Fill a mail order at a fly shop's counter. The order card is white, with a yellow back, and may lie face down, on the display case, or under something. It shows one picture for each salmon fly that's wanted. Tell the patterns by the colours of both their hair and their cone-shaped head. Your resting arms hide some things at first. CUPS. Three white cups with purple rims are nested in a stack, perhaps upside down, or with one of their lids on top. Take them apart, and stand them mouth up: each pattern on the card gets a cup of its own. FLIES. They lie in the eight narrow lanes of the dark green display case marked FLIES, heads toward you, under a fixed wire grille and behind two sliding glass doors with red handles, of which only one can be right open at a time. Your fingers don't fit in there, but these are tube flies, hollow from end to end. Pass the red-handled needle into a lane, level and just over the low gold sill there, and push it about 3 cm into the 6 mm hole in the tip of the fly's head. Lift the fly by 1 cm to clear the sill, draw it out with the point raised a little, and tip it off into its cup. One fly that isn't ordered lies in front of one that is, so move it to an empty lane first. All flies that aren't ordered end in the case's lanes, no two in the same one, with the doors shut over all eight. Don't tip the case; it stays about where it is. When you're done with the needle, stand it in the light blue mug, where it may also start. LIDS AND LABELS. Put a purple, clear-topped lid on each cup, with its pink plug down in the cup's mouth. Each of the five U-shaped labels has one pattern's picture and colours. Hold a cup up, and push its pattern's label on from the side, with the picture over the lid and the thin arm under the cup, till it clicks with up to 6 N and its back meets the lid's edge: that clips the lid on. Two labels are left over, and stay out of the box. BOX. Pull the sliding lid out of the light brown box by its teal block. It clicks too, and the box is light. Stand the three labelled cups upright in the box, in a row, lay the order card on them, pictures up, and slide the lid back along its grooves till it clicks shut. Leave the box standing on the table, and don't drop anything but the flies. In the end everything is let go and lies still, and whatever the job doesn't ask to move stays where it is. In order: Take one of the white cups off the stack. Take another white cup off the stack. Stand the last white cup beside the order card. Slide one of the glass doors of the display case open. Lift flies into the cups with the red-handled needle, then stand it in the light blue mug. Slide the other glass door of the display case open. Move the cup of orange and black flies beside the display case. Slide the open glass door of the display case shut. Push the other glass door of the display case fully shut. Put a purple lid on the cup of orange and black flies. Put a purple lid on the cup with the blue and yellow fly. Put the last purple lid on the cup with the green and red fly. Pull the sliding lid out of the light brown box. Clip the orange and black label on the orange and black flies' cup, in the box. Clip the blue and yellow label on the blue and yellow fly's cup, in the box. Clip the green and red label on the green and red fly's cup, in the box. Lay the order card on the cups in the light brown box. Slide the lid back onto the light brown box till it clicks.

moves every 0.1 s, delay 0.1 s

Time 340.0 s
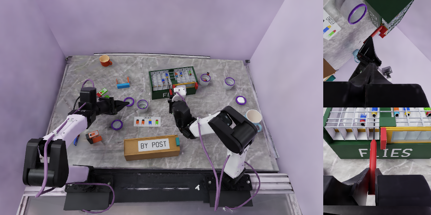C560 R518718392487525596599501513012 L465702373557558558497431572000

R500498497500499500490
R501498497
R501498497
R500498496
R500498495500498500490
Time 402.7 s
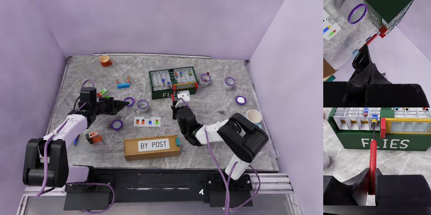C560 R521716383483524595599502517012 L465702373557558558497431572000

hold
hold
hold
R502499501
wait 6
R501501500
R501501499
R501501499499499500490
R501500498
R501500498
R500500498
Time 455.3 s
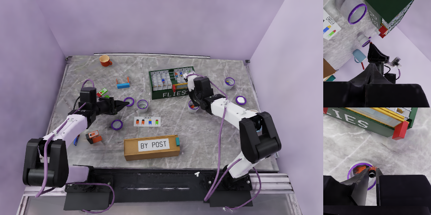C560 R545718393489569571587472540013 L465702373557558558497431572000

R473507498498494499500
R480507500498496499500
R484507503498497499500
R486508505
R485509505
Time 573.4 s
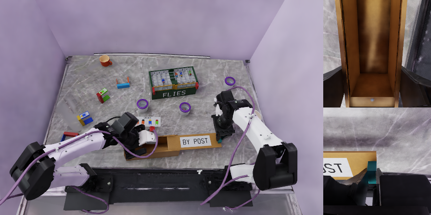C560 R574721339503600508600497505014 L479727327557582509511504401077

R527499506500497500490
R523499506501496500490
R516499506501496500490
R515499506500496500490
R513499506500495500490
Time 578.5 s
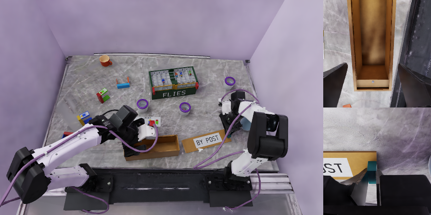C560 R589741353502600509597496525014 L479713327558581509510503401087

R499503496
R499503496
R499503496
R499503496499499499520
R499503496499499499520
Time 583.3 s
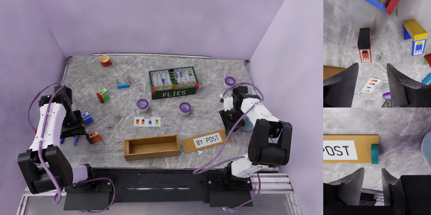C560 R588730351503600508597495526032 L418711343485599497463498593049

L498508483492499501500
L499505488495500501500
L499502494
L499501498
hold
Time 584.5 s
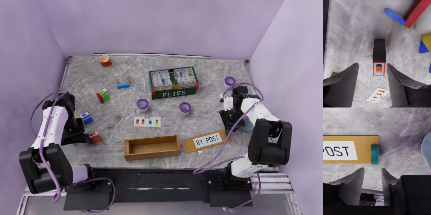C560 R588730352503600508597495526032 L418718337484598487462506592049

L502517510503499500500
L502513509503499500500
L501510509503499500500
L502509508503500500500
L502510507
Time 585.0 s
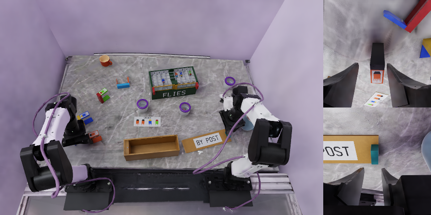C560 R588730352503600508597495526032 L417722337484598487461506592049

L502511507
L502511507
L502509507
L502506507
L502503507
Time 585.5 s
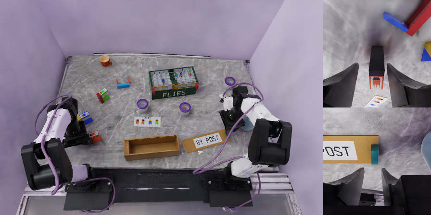C560 R588730352503600508597495526032 L417726337484598487461506592049

L502502506
L502502506
L502502505
L502502504
L502501503
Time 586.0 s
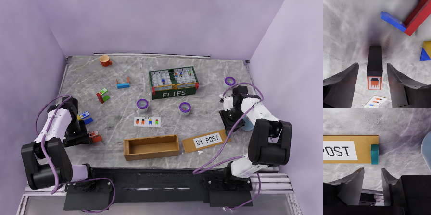C560 R588730352503600508597495526032 L418726338484598489461504592049

L502500502
L501500501
hold
L501500500500499499460
L501500500500499499460
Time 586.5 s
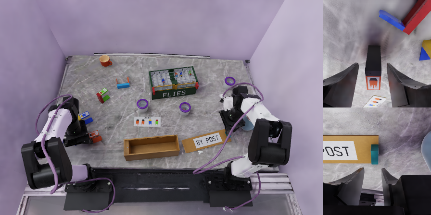C560 R588730352503600508597495526032 L418726339484598489461504592044

L501500500500500499462
L501500500500500499476
L501500500500500499475
L501500500500500499475
hold
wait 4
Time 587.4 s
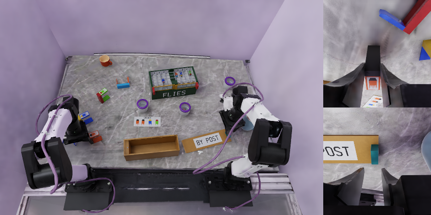C560 R588730352503600508597495526032 L418726339484598489461504592026

hold
hold
R488497513509490509540 L500486499
R475495527518480517540 L500472499
R464488538528470522540 L499459500
R457480542535464525516 L498449501
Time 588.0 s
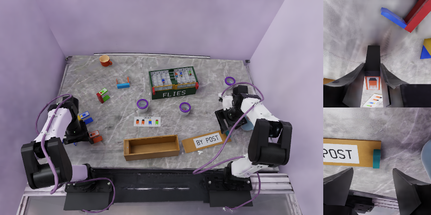C560 R584729357493598517593500536074 L418722340486598489461505592026

R453474540539462526512 L499460498
R450472537541462527500 L500475493
R449471533542463528500 L501489491
R448468530543463530500 L500492494
R448462523545464531500 L499492497
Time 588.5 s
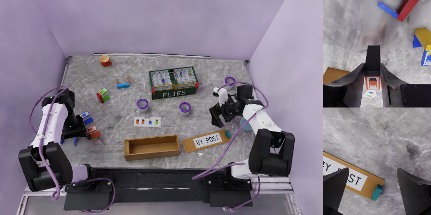C560 R570721368455577545572501569085 L418714339486598489461505592026

R449457517546464532500 L498492499
R445459513541464532500 L498493500
R441461513536463532500 L498494501
R441475516524466527500 L498497501
R443491514512470522500 L498499500
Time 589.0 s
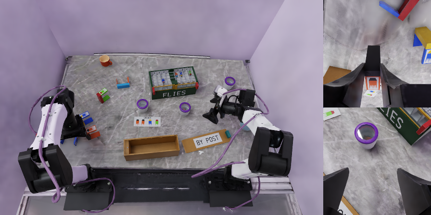C560 R557713374422540548549490587085 L418713339486598490461504592026

R449499513504475516500
R456498516501481513500
R464500512499485510500
R468504507496488509500
R473504502496490507500
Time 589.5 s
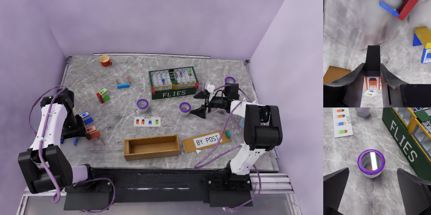C560 R540718382408528528528496596085 L418712339485598490461504592026

R477502500496491507500
R483497497498493506500
R488493496500494506500
R491491495501495505500
R492491494501495505500
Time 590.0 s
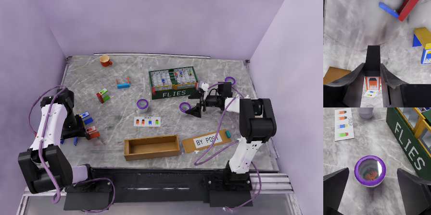C560 R537721383407528524525500597085 L418712339485598490461504592026

R492491494501495505500
R492491494501495505500
R493492494500495505500
R495494496500496503500
R498496498
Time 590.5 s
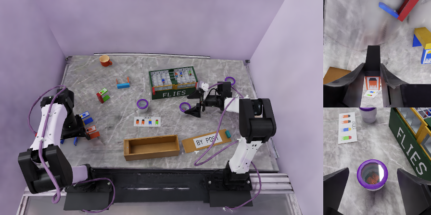C560 R535719382405525521521501598085 L418712339485598489461504592026

hold
R500502498
R501504497
R501503498
R501503499
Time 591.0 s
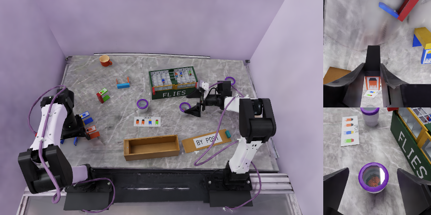C560 R534718382405523519520501598085 L418712339485598489461504592026

R501502500
hold
hold
hold
R501511501500502500500
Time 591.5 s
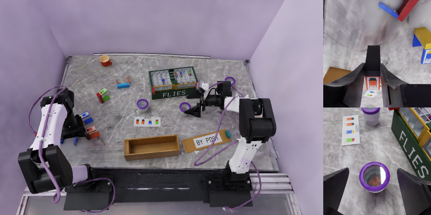C560 R535718381405523519519501598085 L418712339485598489461504592026

R501521501
R501528501
R501530499
R501525499
R502518500501503499500
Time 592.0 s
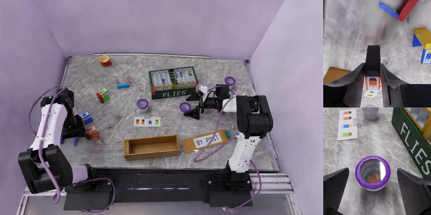C560 R535726382405523519520501598085 L418712339485598490461504592026

R502513499
R502512499
R502512500
R502514500
R502516498498502499500
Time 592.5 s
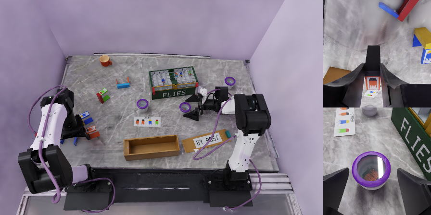C560 R534729382405522520520499598085 L418712339485598490461504592026

R502516498498502499500
R502513497498502499500
R502509497
R502506498
R502505498
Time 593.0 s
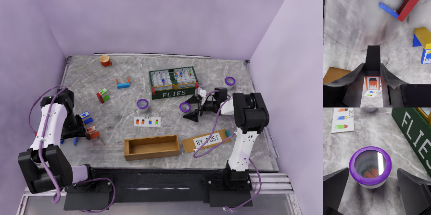C560 R535732383405522520520499598085 L418712339485598489461504592026

R502506497
R501505498498502499500
R502504499
R501502501
R501502501
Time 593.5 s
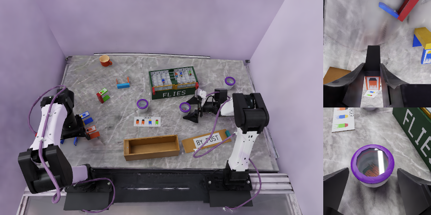C560 R535733382405523520521500598085 L418712339485598489461504592026

hold
R500501500500500500460
R500500500500500500460
R500500500500500500460
R500500499500500500460
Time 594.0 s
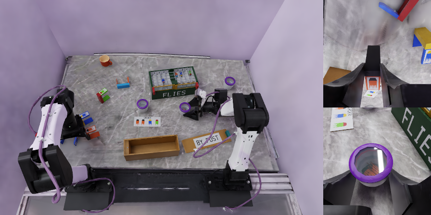C560 R535733382405524521522501598056 L418712339485598489461504592026

R500500499500500500460
R500500499500500500460
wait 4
R500493500 L507499506500504500490
R500486500 L513498511500508500490
R500475499 L523497519500514500490
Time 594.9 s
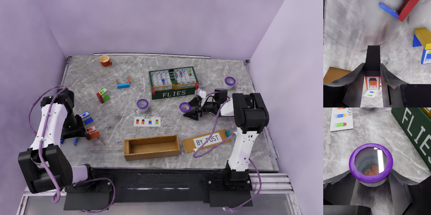C560 R535733382405524521522501598056 L419713340485598489463505593026

R499463499 L529495525501517500490
R487454496502498500490 L537494532502522500490
R475451493503497501490 L542493535502525500490
R455462485502495501490 L545493538502528501490
R442474478501495501490 L545493539501528501490
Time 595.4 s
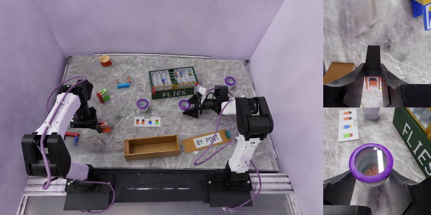C560 R531723380405524520521501598056 L432711349482598493488505599026

R436483477501496501490 L540494535501526501490
R435482481503497501490 L534494530501523501490
R436476487505498502490 L525495522501519501490
R436474490507499503490 L520495517501516501490
R435475489506499504490 L511496510500511501490
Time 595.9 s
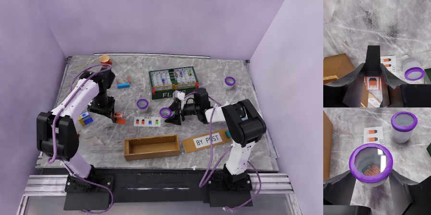C560 R507722366404527508510506599056 L448710362482598500519503598026

R434475490507499504490 L505497504500507501490
R436475494506500504490 L500498500500503501490
R439476498506500505490 L499498499
R447477501506501505490 L499498499
R453478502506502505490 L499498499
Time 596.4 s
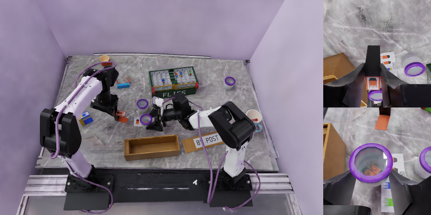C560 R482720355404528501502506600056 L450709364482598501525503597026

R460478503506502505490 L499498499
R465477505506502506490 L499498499
R474478509506502506490 L500498499
R482479511506502506490 L500498499
R487479513506502506490
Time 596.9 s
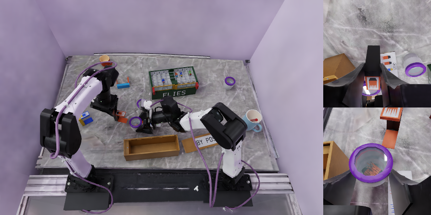C560 R474720353404529500502506600056 L449709364481598501526504597026

R488478512506501506490
R488478511506501506490
R488478511506501506490
R490481509506501506490
R494487505504500504490
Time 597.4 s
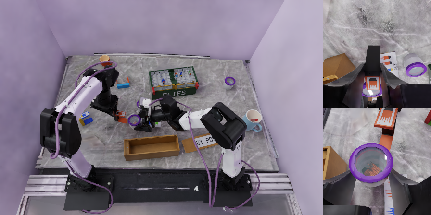C560 R472716355403526503504503600056 L449709363481598501526504597026

R497493502502500502490
R499497500
hold
hold
hold
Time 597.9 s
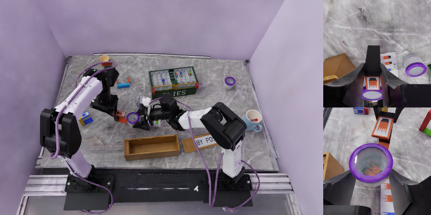C560 R471715356403524503503501600056 L449709363481598501526504597026

L501499499
L502500497
L504500496
L505501495500500501490
L506502495
L506504495
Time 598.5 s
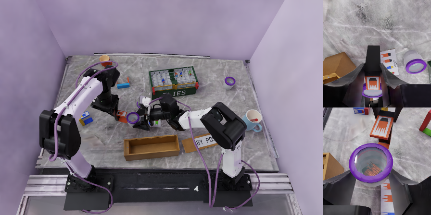C560 R471715356403524503503501600056 L451708363481598503528502596026

L505504496499497501490
L505504496499497501490
L505504496499497501490
L506504496498497501490
L507504496498497500490
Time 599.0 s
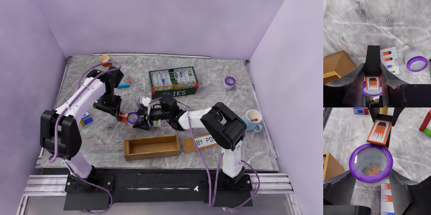C560 R471715356403524503503501600056 L453708362480598504528502596026

L509504496498497499490
L507504496498498499490
L506504497498498498490
L506504497498498498490
L505504498498498498490
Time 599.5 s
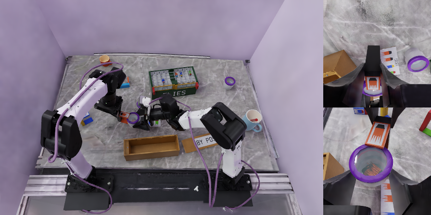C560 R471715356403524503503501600056 L454708362478597504527502596026

L505504498498498498490
L505504498498498497490
L505504498498498497490
L505504498498499497490
L504504499
L504504499
